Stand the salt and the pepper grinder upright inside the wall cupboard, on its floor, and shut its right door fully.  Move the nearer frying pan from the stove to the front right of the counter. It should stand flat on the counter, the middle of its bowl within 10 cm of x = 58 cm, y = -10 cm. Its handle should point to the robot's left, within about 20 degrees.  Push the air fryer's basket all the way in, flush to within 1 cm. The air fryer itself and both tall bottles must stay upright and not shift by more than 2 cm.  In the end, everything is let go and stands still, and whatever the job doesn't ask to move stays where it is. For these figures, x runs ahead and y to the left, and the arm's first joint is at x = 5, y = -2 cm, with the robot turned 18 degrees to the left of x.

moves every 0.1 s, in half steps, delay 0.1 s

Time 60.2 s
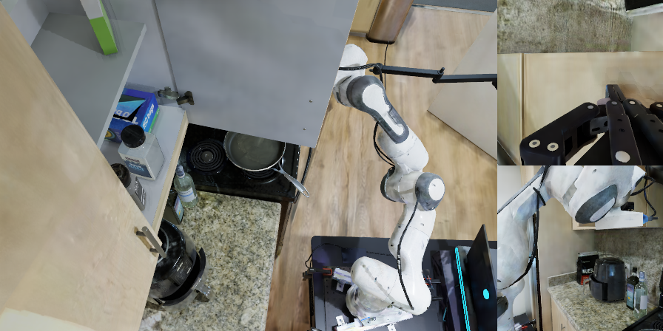C562 R509742416418526449553503415000e635798386

R500510479495482497500
R497512474493480495500
R494510474495486497500
R491506474496492498500
R490506467499498498500
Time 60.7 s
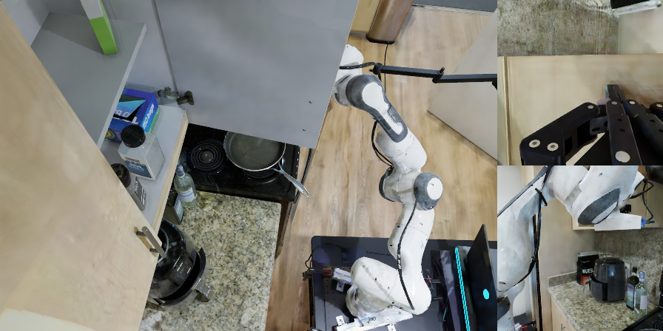C562 R509744412422525443559500419000e635799386

R489504459499504498500
R487504451499508498500
R490504445499512496500
R488506437499516496500
R485508429499518496500
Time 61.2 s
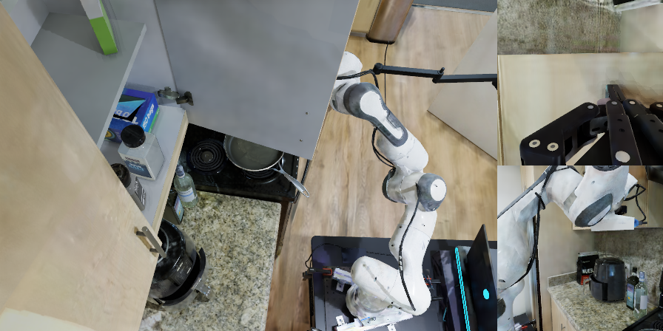C562 R506743405419524446556499417000e639799385

R475510421502522496500
R468512415502524496500
R458514413503528495500
R451516411503530495500e544462463
R442518416505530493500
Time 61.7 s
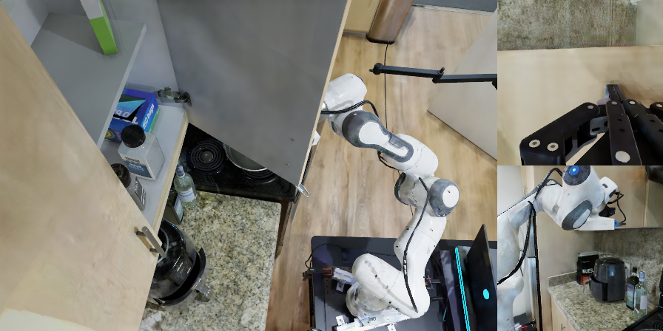C562 R501741391412521457544498410000e647798381

R434520425505532490500
R423522437508536488500
R416522447507538486500
R409522457508538485500
R404520466508538485500
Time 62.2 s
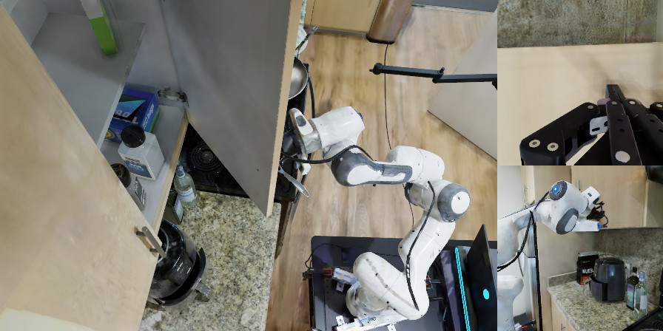C562 R490741374407519470530496405000e650789374

R398520476510540487500
R395518484510540487500
R391518492510542487500
R388516500511542488500
R384514509511542488500
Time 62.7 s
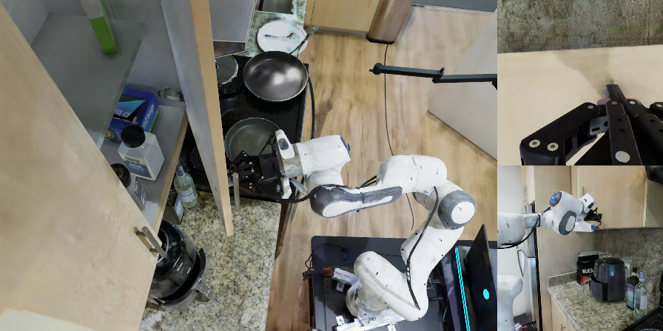C562 R475742365403521486513494401000e643771363

R388512516512542487500
R410506526514534488500
R418498533512532490500
R426492536512530493500
R443488538510524494500
